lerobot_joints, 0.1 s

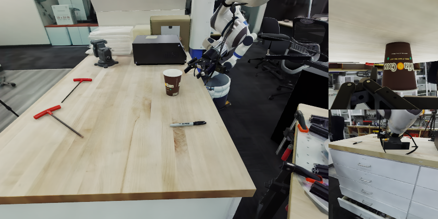R joints 0 48 -36 -101 87 88 -142, 622 -110 69, 34 82 -46, -92 40 4, 88. Camera 270 623 408, 47 -68 -56, -82 -57 -1
{"j1.pos": 0.1, "j2.pos": 48.2, "j3.pos": -36.5, "j4.pos": -100.8, "j5.pos": 87.2, "j6.pos": 88.0, "j7.pos": -142.0, "grip.pos": 100}

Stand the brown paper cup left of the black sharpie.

{"j1.pos": -2.6, "j2.pos": 51.5, "j3.pos": -34.5, "j4.pos": -96.0, "j5.pos": 88.4, "j6.pos": 85.2, "j7.pos": -143.6, "grip.pos": 100}
